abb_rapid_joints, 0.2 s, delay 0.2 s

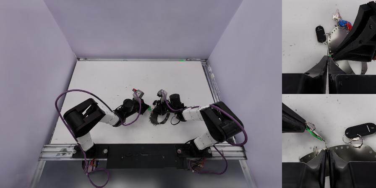R joints 25 91 25 28 -29 3, 265 -89 24, 42 73 -54, 69 -64 -34, 2. L joints -48 103 32 55 4 -25, 274 -36 66, 59 -75 -30, -63 -66 41, 4. Camera -110 11 854, 52 -1 -86, -1 -100 0
T_ROB_R: MoveAbsJ [24.6,91.4,24.9,28.4,-29.3,3.1], vmax, fine, tool0;
T_ROB_R: g_MoveTo 2.2;
T_ROB_L: MoveAbsJ [-47.9,103.1,31.8,54.6,3.6,-24.9], vmax, fine, tool0;
T_ROB_L: g_MoveTo 3.5;

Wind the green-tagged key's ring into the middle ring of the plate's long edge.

T_ROB_R: g_MoveTo 0.0;
T_ROB_L: MoveAbsJ [-49.4,107.9,31.7,55.9,4.4,-24.0], vmax, fine, tool0;
T_ROB_L: g_MoveTo 0.0;
